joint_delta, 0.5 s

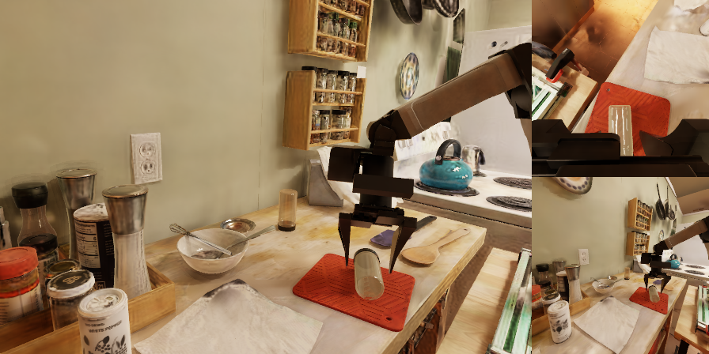R joints 29 110 79 -57 -34 -89, 284 225 45, -25 50 -83, 88 47 1, 74. Camera 59 759 336, 66 -71 -23, -73 -68 3

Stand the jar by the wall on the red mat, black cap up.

R394624532371242264499
